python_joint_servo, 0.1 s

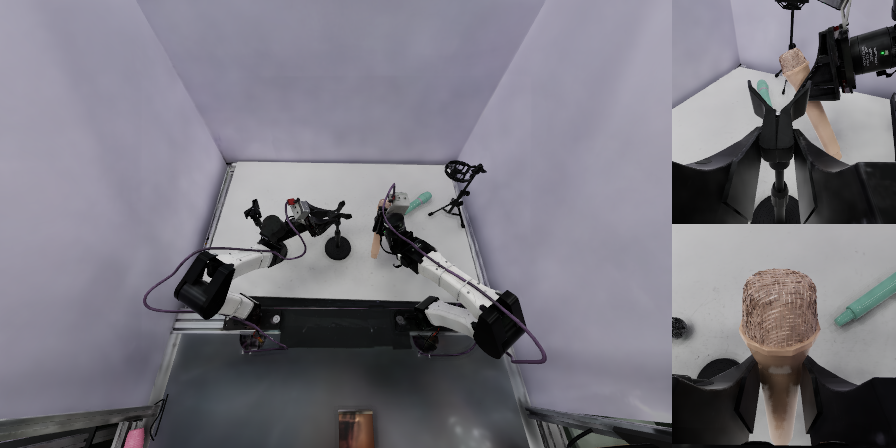R joints 35 63 42 -6 27 23, 316 -157 204, 92 10 -38, 4 -99 -16, 34. L joints -30 82 32 64 37 -10, 289 17 263, 37 -91 19, -93 -38 1, 25. Camera -168 -9 978, 51 2 -86, 1 -100 -1
right.servo_j([0.618, 1.103, 0.733, -0.098, 0.475, 0.400])
right.gripper.move(0.034)
left.servo_j([-0.524, 1.428, 0.561, 1.114, 0.654, -0.174])
left.gripper.move(0.025)

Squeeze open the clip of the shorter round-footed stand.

right.servo_j([0.654, 1.051, 0.714, 0.238, 0.316, 0.032])
right.gripper.move(0.000)
left.gripper.move(0.000)
